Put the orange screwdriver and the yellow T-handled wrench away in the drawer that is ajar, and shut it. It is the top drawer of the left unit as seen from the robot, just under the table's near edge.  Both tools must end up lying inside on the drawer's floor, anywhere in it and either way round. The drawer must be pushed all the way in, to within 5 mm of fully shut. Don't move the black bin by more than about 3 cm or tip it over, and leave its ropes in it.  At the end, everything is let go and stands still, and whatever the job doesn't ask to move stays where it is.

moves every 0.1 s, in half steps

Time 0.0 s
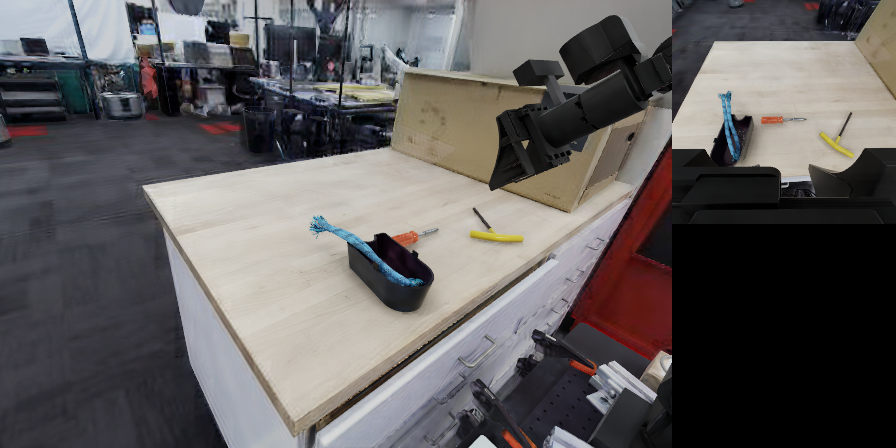C529 R577548382460569560581497558074

R505520489505490493463
R510540479508482485463
R517568468513470476476
R518588462515464468500
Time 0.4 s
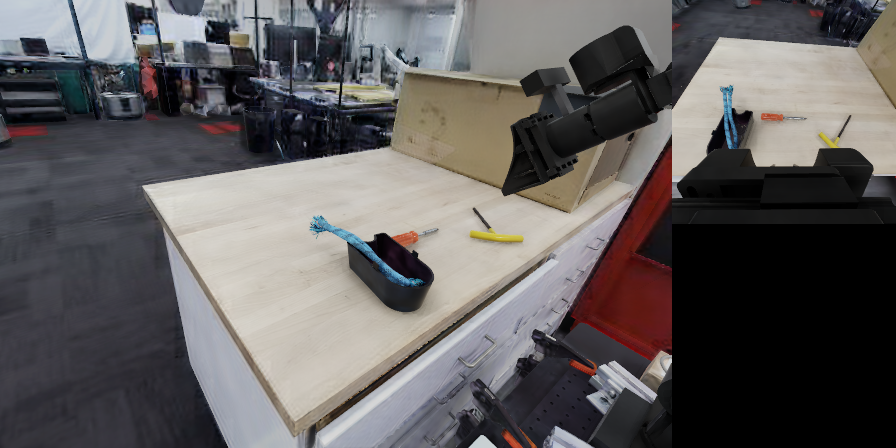C529 R579552379458567561576490564034

R516596464516458464510
R515592468518458464500
R515586470520456464500
R515584470522456463500
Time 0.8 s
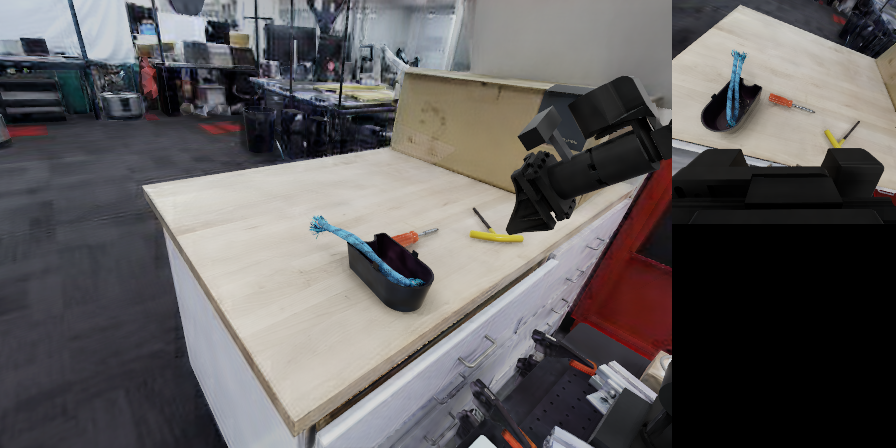C529 R581565372456570557559475577036

R517584470522456463500
R519586472522458463500
R521588471522458463500
R521588471524458461500
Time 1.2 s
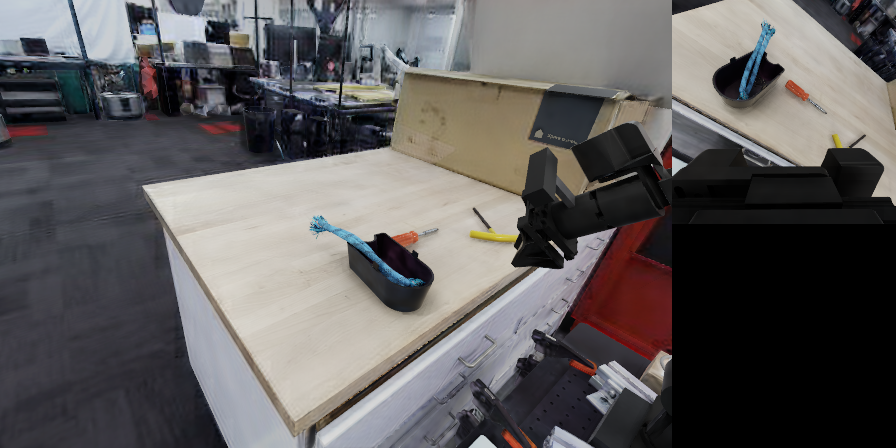C529 R584576366454571554537460584036

R521590471524458461500
R521590473524458461500
R522592477522460461500
R520594480522460461500
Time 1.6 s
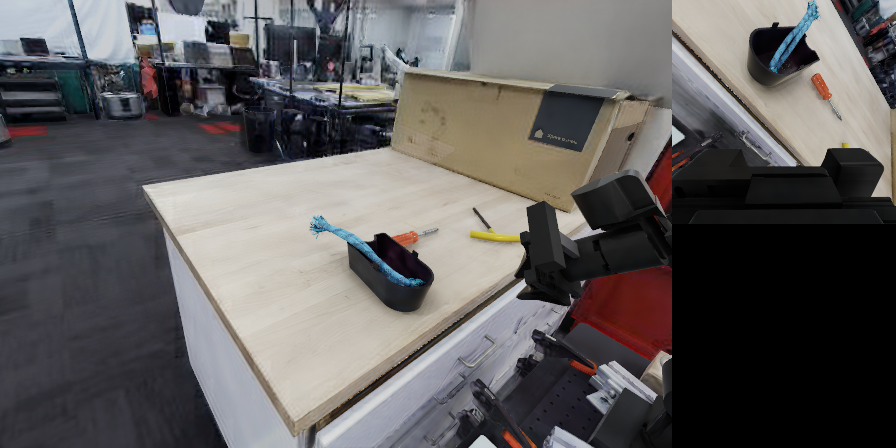C529 R586587361454572552514449585036

R516596484522460461500
R515600486524460461500
R511600493524458463500
R510596497524460465500
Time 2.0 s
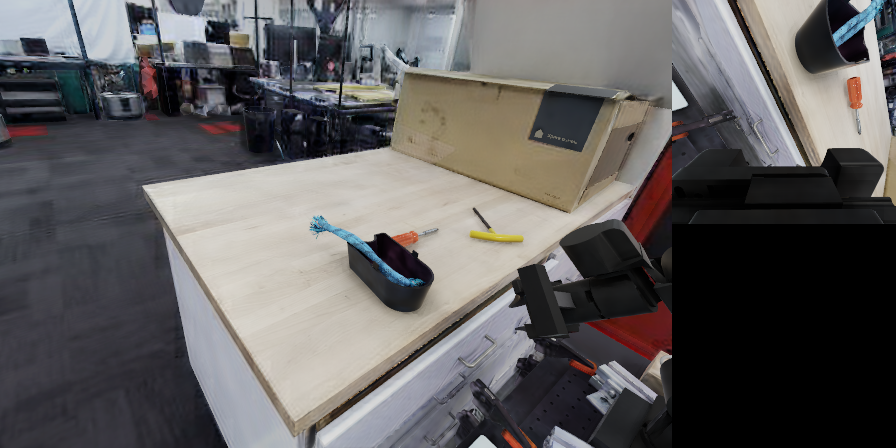C529 R587601358455575549488441580036

R506568503519470474500
R501558506517474476500
R499554508516476478500
R504562504514476478500
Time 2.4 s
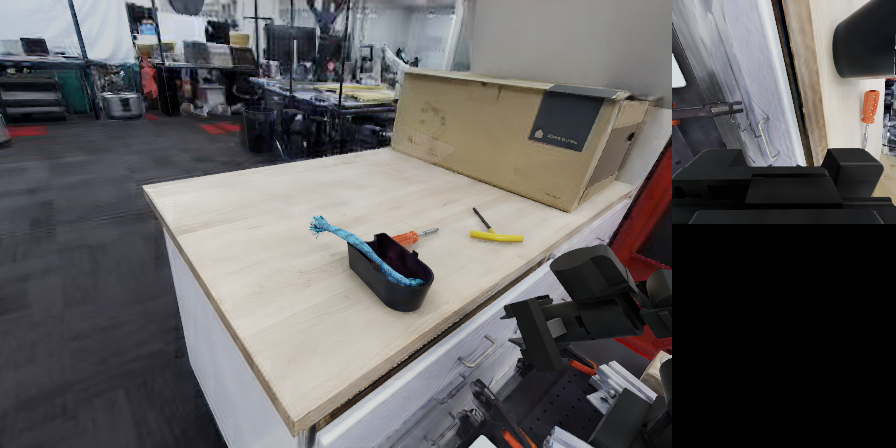C529 R587610359455575549470436571036

R510562499512480479500
R510548499508484483500
R506540499508486485500
R508538499506488485500
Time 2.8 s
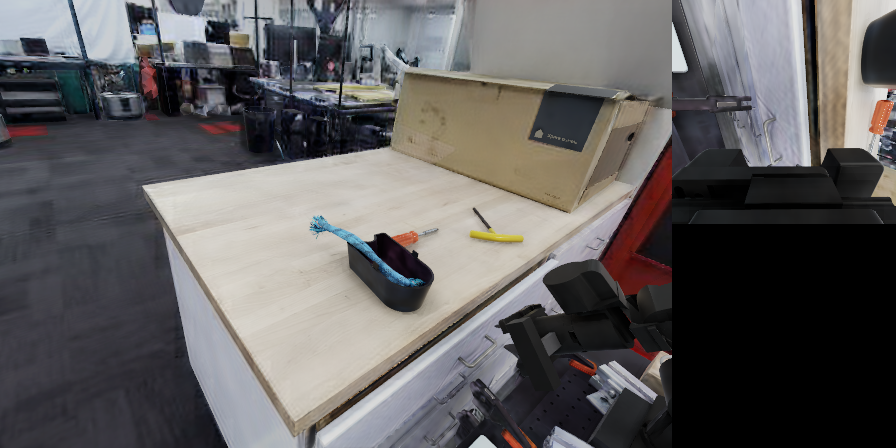C529 R586614360455575549462435566036

R512542497504490483500
R515546494504490483500
R515544492504490483500
R515544492502490484500
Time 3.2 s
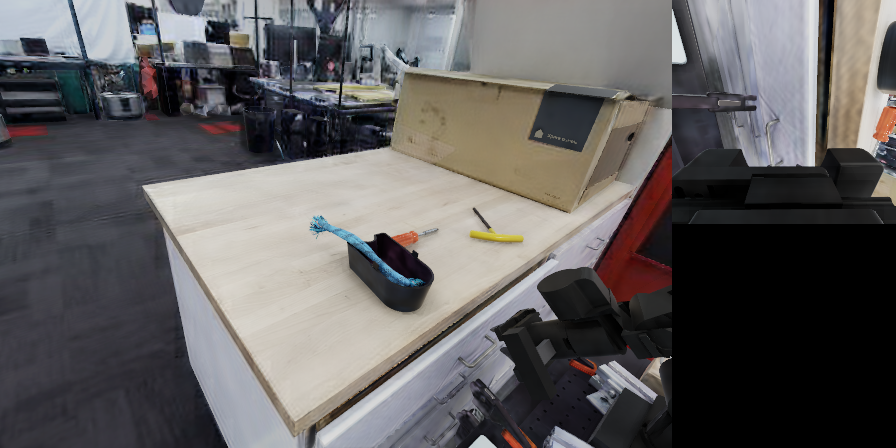C529 R585617360456575549458434563036

R515536492502492486500
R517528492501494488500
R519526490499496490500
R521528488499498488500
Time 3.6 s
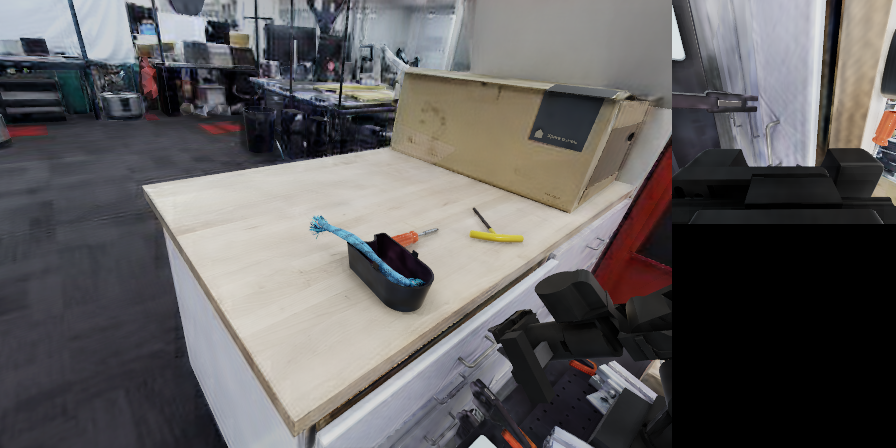C529 R585618361455575549456434560036

R523528487497498488500
R523530485497498488500
R523528487497498488500
R515520492497500490500
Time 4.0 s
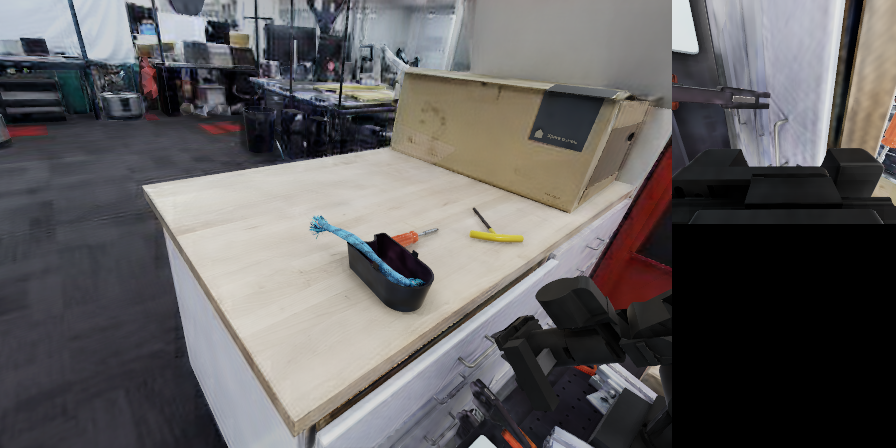C529 R587621359457576548454436561036

R506508497
hold
hold
R498496500
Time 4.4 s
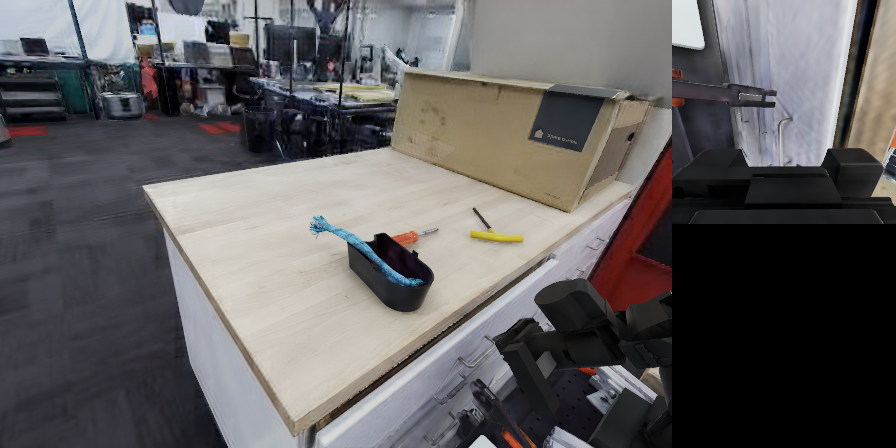C529 R588622359459578548452437561036

hold
hold
hold
hold
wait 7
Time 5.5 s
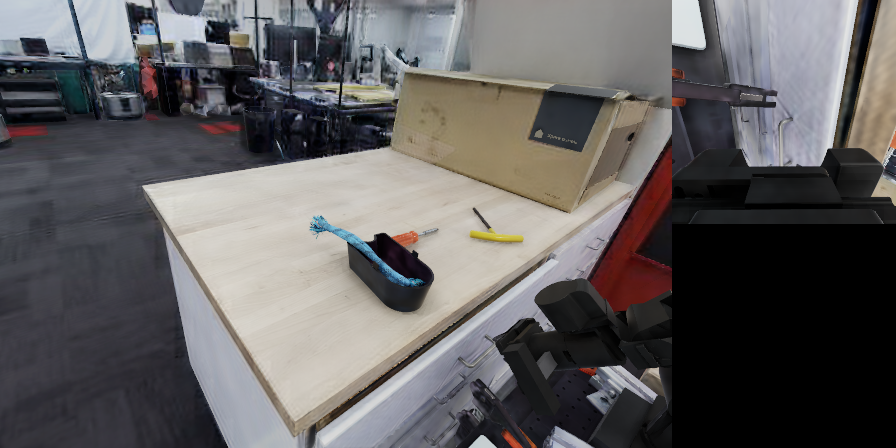C529 R588622359459578548452437561036

hold
R498498502
R487504513495500494500
R480512522490502487500
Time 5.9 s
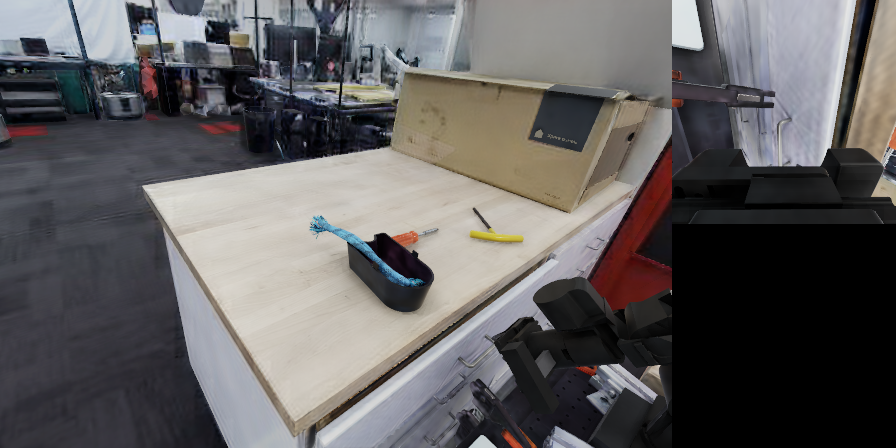C529 R586621360460579547451438561036

R477522527488504483500
R482532522486504483500
R495526513491504489500
R501528510491502489500
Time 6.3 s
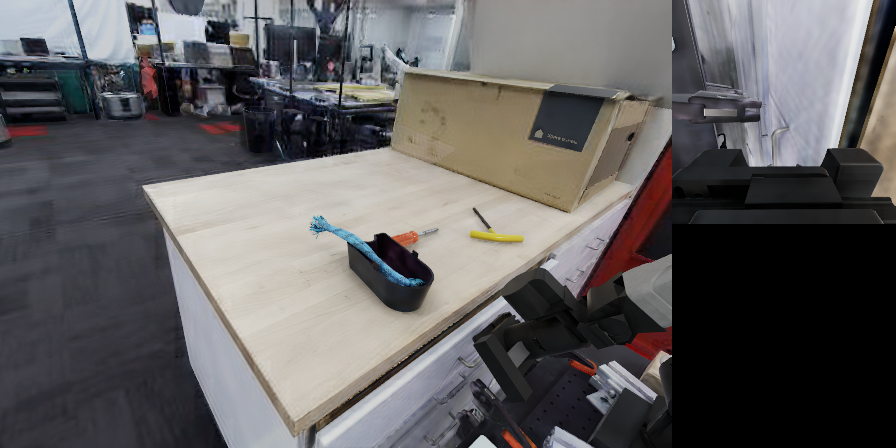C529 R583625363467584542446446565036

R505528506493502491500
R505530506491502489500
R503522506495502492500
R503518506495502494500
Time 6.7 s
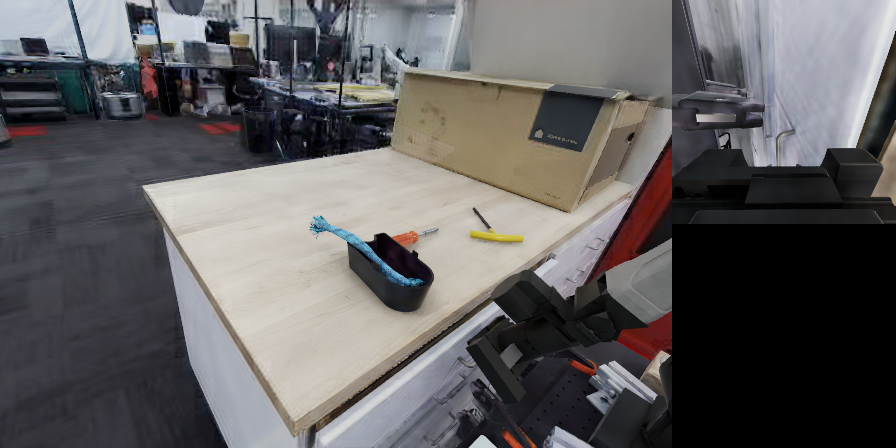C529 R583628363472587539444452567036

R503520506495502494500
R503524506493502493500
R503524508495502492500
R503518508
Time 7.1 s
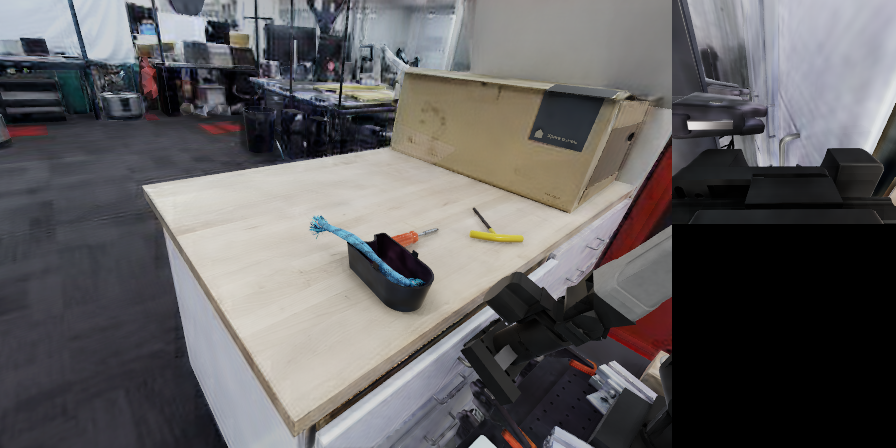C529 R583630363475590537443456569036

R503512506
R501506506
R501506508
R503506508
R503506506
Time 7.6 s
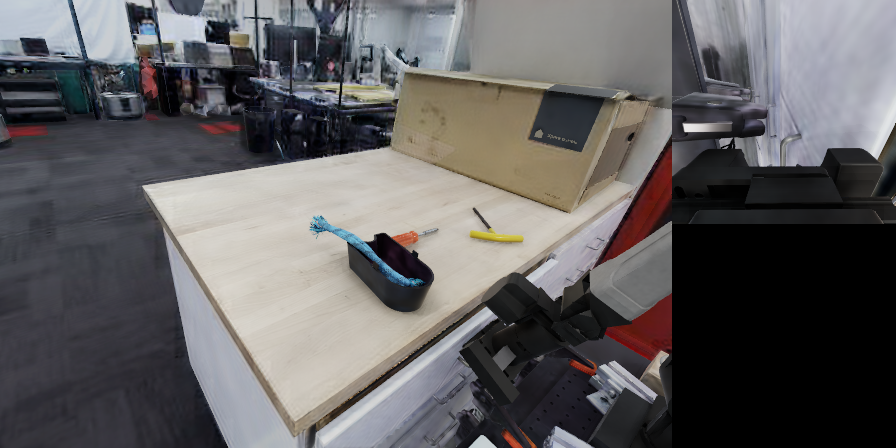C529 R583631363476590537442456569036

R501504506
R498502504
R498500504
hold
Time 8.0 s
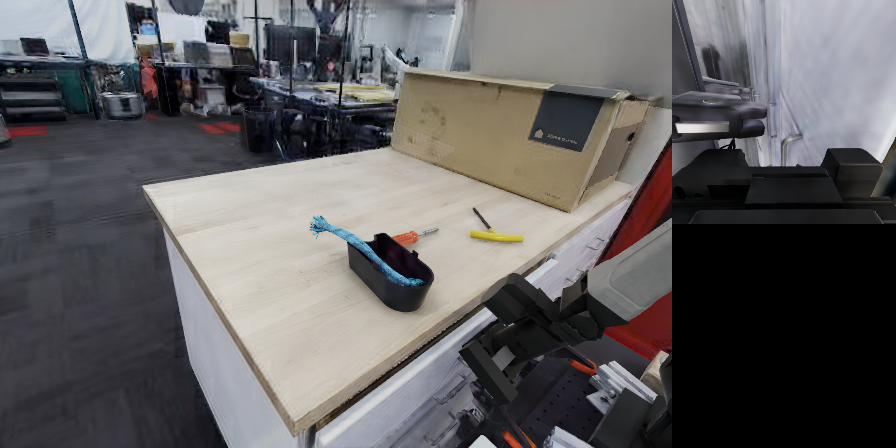C529 R584631363477590537443457570036

hold
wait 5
R498500502500500502464
R498500502500500502464
R500502498498500500477
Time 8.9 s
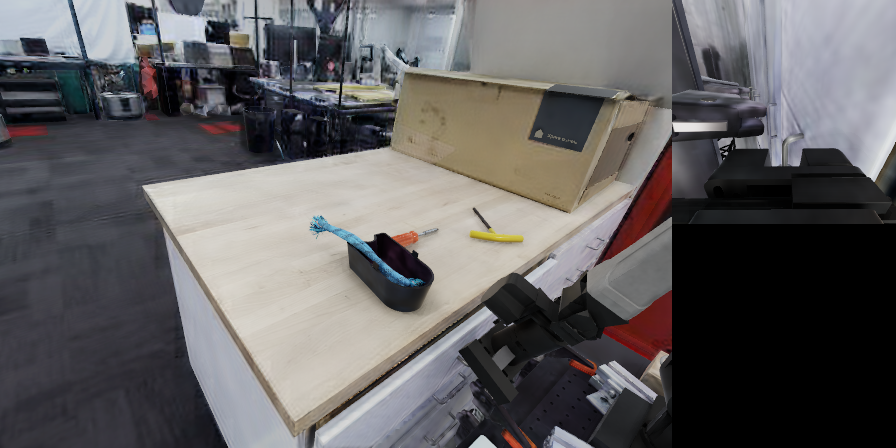C529 R584632363476590536443457570008

R498498502502498502493
R498498500502498502493
R498498500502498502493
R509498487500500500493
R521500471
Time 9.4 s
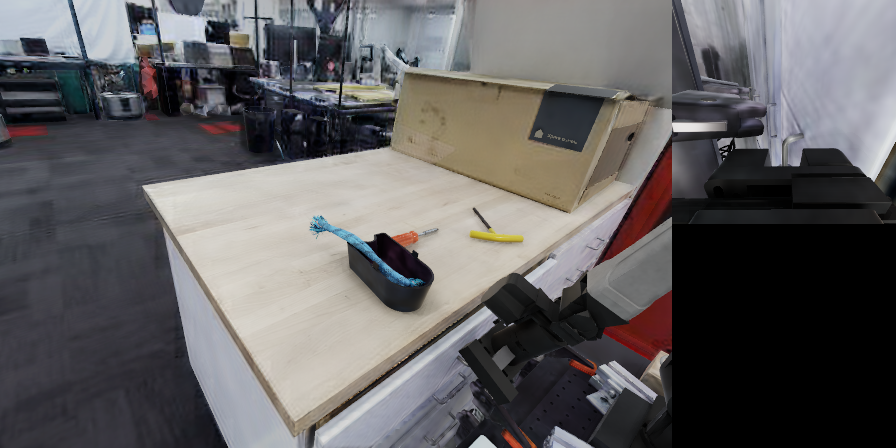C529 R584632363476590537443456570008

R531502456496500498493
R542504445494502497493
R541504449491502493493
R539504451491504491493
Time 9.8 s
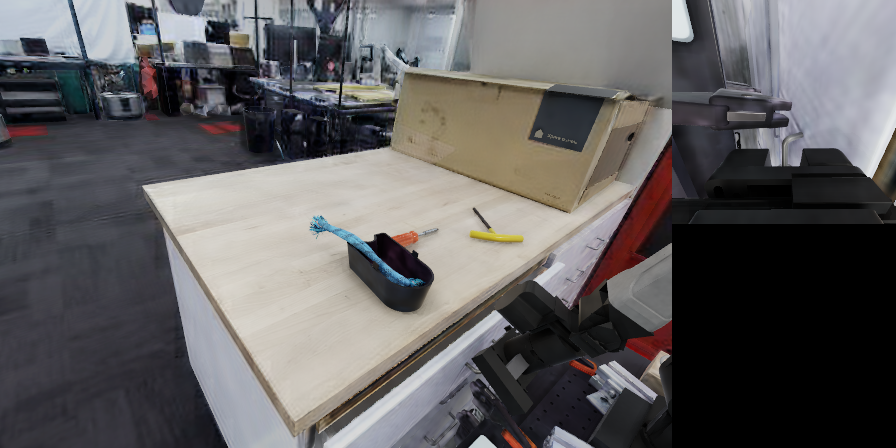C529 R587632359474589537444455570008

R535504454491504491493
R535506456491504493493
R535506456491504493493
R530506462491504493493
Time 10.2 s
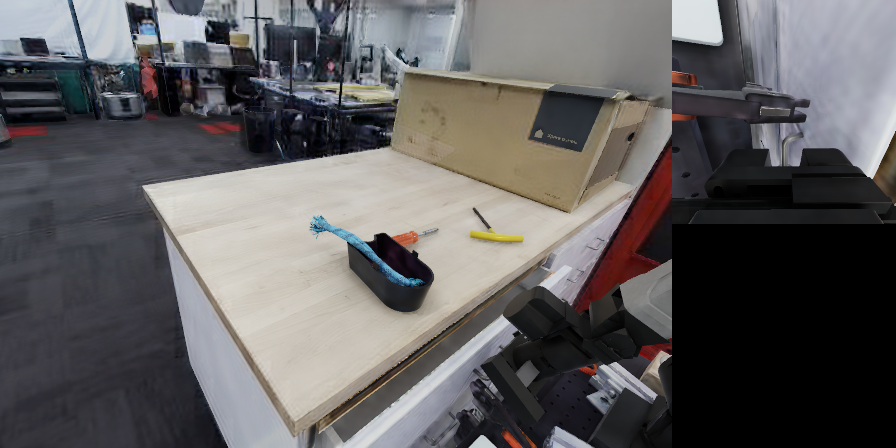C529 R589632356475590536444456570008

R528506465491504493493
R526506465491504493493
R528506463491504493493
R530506460491504493493
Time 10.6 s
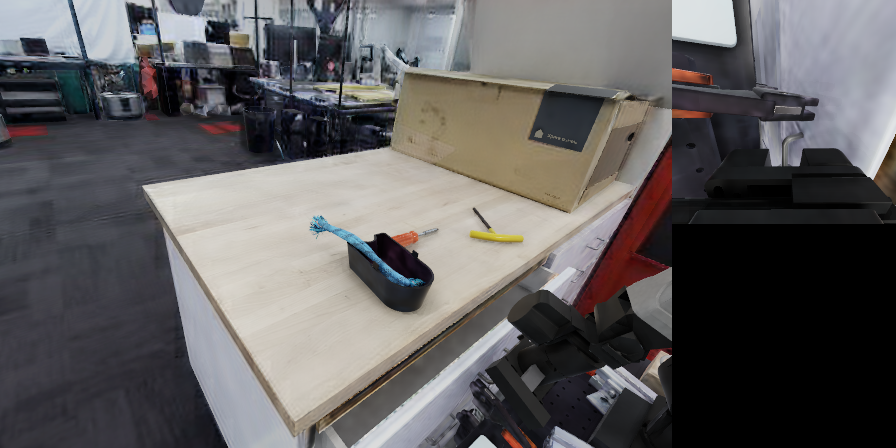C529 R591632354475590536444456570008

R528506465491504495493
R525506469491504495493
R521506473491504495493
R518506478491504495493
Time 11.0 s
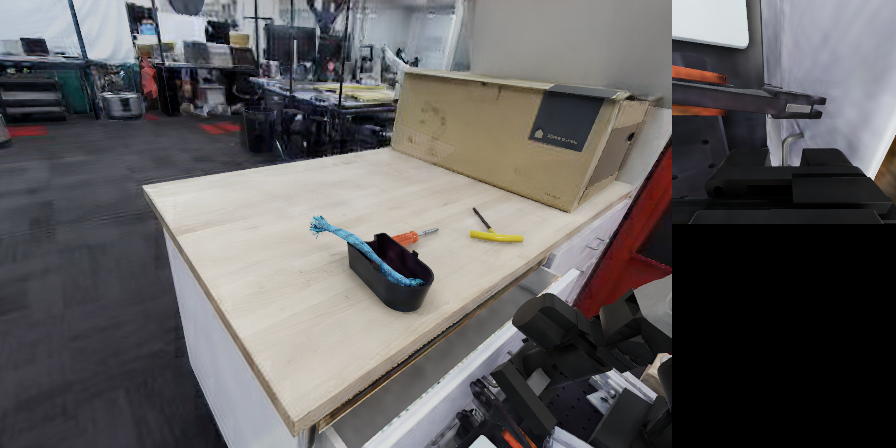C529 R592632353476590536444457570008

R518506478491504495493
R518506478491504495493
R518506478491504495493
R518506478491504495493
R516506478491504495493
R518506480491504495520
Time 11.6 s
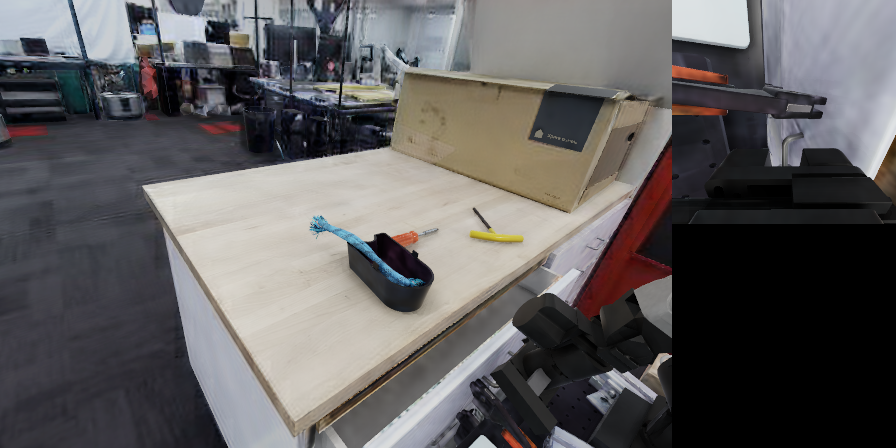C529 R592632353476590536444457571008

R518506478491504495520
R518506478491504495519
R520512478491502493500
R522512481491502491500
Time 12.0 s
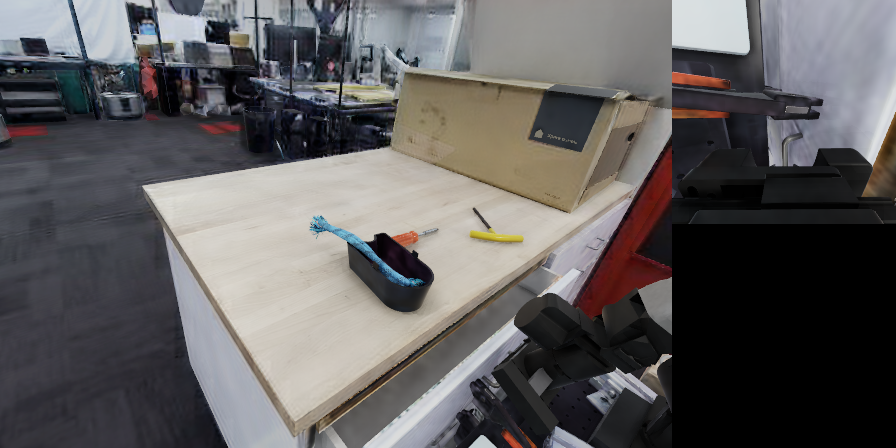C529 R592631351475590535445457572027

R519512486493500493500
R513508490495500494500
R513508490495500494500
R506492499498500496500
R499476508
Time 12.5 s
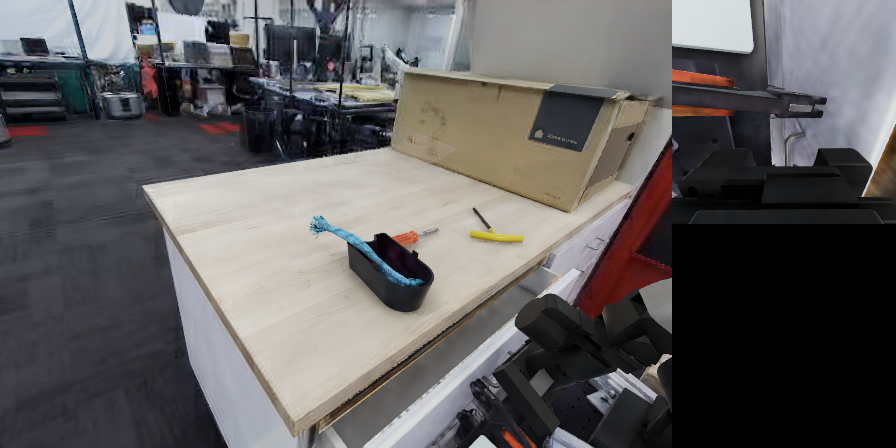C529 R592631351476591535445458572026

R502444504506500503500
R504416500513502513500
R507382507508510521500
R516366514496520521500
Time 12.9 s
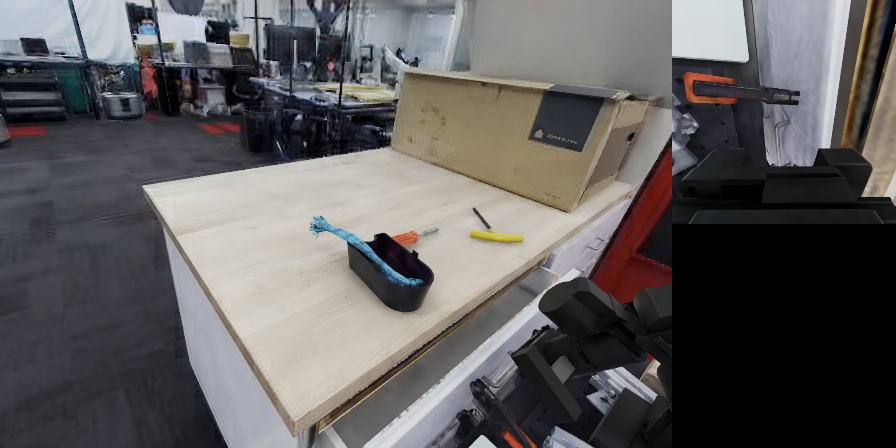C529 R593618351469587539451450572026

R524358517480526516500
R528358513470526517500
R529372523464524518500
R528386533460522521500
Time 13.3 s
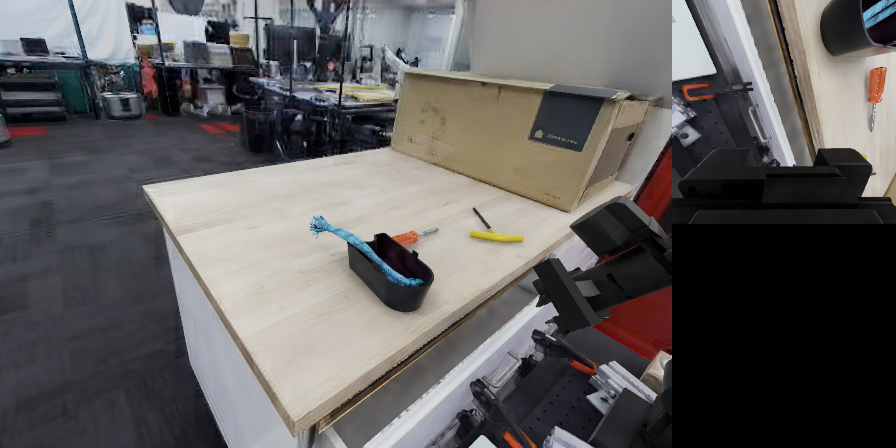C529 R598597356467586538471452583026

R520424552464514520500
R507460564470504519500
R498480571478498519500
R490480557490492515500
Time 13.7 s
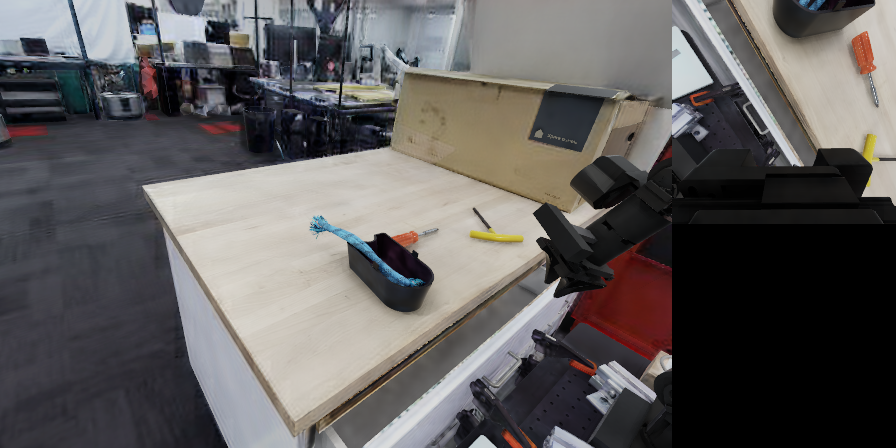C529 R604590365466591523489472595026

R486474574498494516500
R490476590502498518500
R498480609500504516500
R498482593504500514500
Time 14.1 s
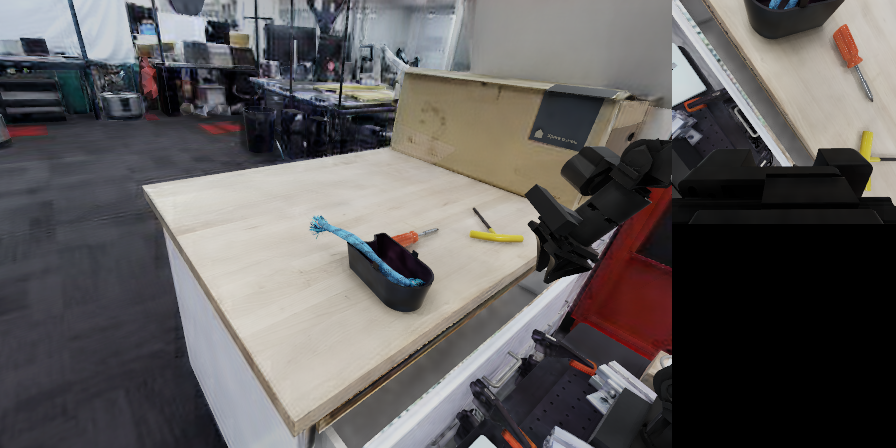C529 R605589373462591518494478597026

R497480595506500513500
R499480601504502516500
R505482616502506516500
R505486598503504512500
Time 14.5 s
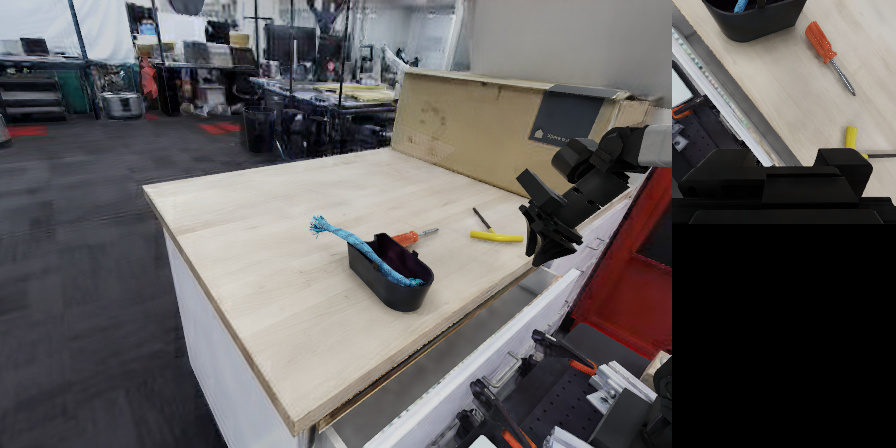C529 R606588387457589516501483599026

R504488594503504512500
R507488596501504512500
R510490612500508514500
R510492593501506512500
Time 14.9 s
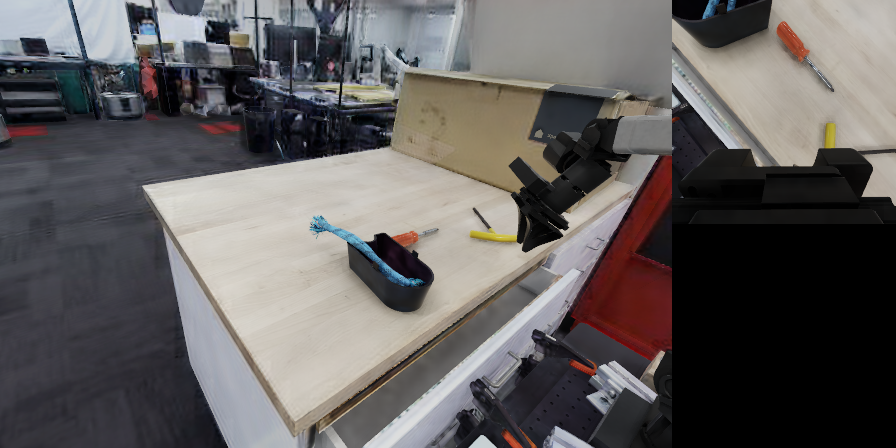C529 R607588399454587514507487599026

R510494589499506512500
R510494587497506512500
R513496595497508512500
R514500585497510510500
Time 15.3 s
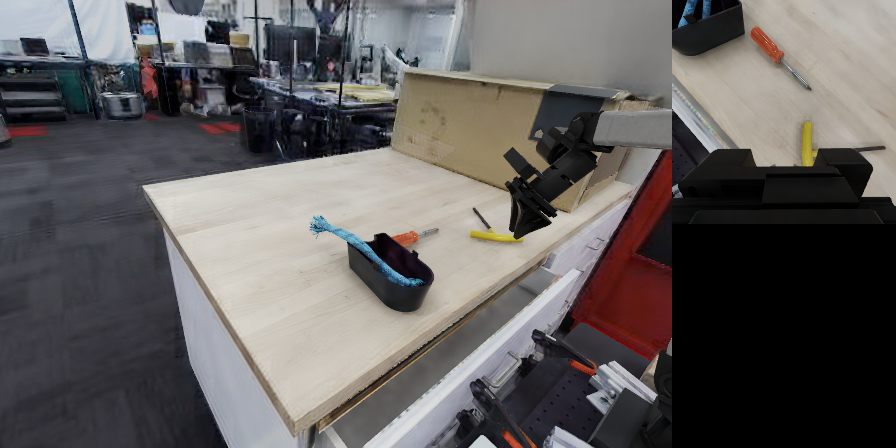C529 R608587410450586513510491599026

R512502569495508511500
R509500559497508508500
R508502553499506508500
R509504545499506506500
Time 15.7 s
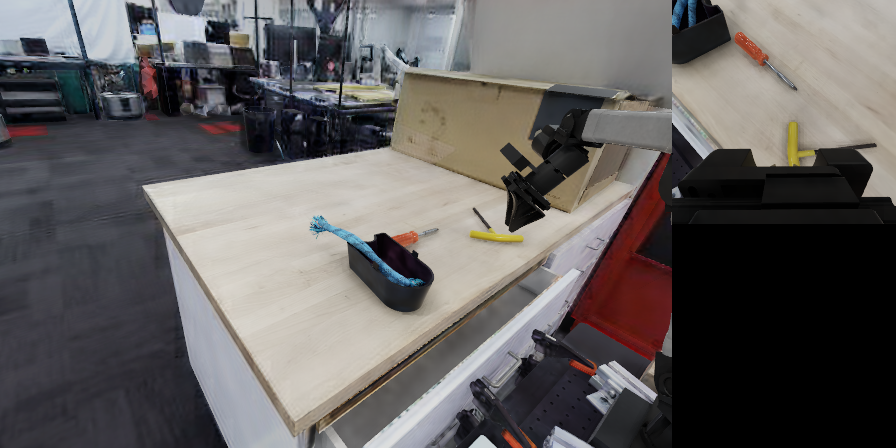C529 R609587417448585511515496599026

R509504541501506506500
R511506541503504506500
R510506539503504506500
R511506543503504506500
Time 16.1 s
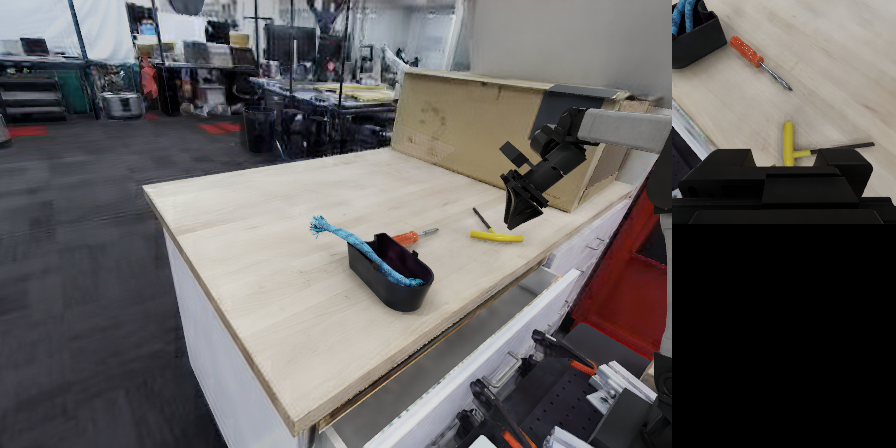C529 R610587420447584510516498599026

R511506545503504506500
R510506539504504504500
R510506533504502504500
R507508525504502504500
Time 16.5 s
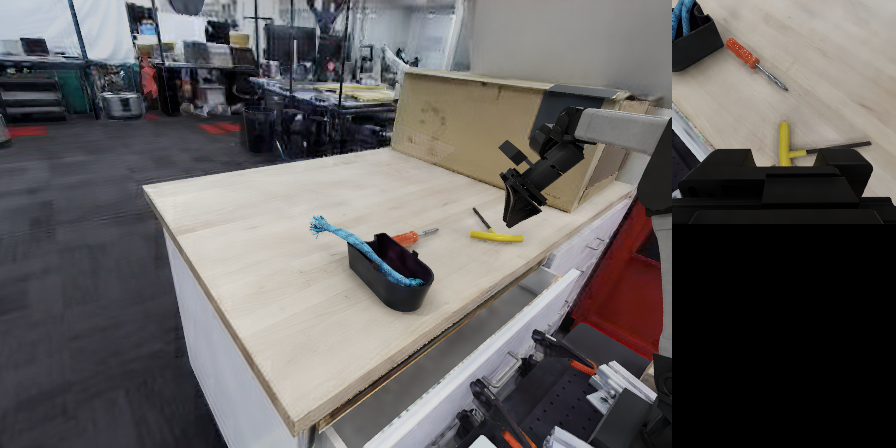C529 R610587422446584510517500598026

R507506529506502503500
R507508529508502503500
R509508529508502501500
R509508529508502501500
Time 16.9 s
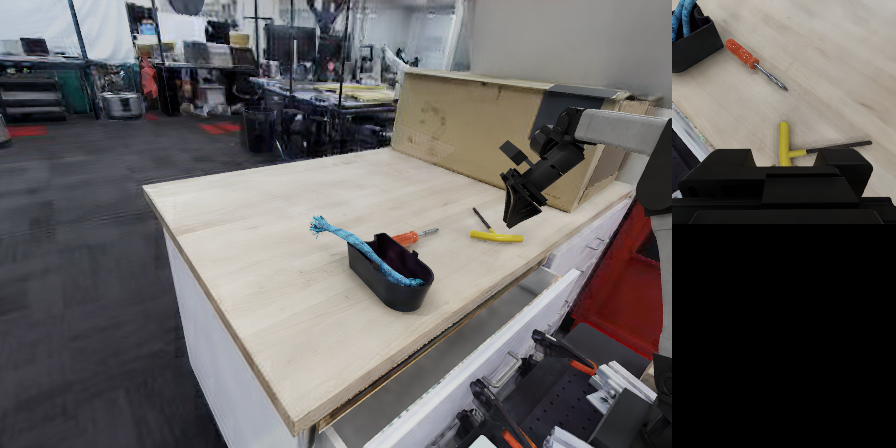C529 R611588422446584509518501598026

R505504528508500501500
R500500522508500501500
R498496514508498501500
R499496508
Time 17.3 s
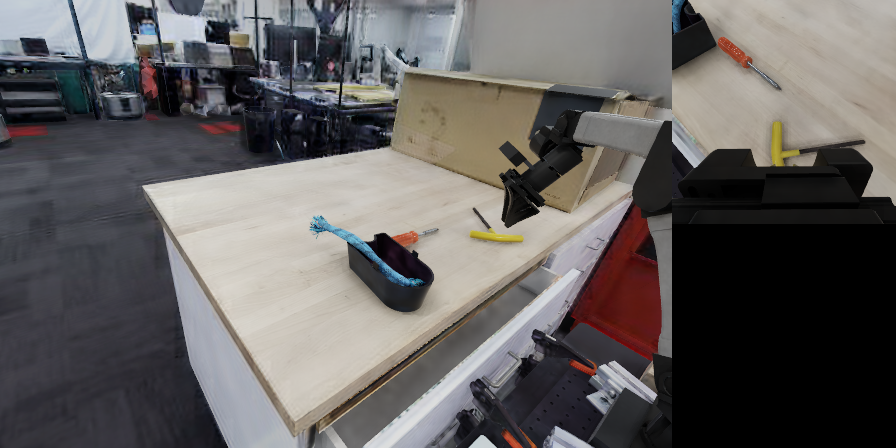C529 R611588425445583512519498598026

R498496502
hold
R500498496
R500498496
R500498496
R500498496
R500498496
hold
R500498496
R500498496
R500498496
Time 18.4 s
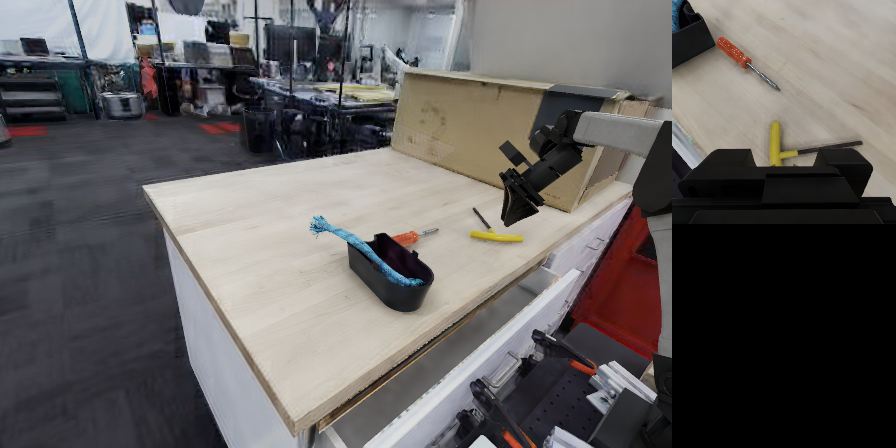C529 R611588426445583513518497598026

R500498496
R500498496
R500498496
R500498496
R500496498
R500496498
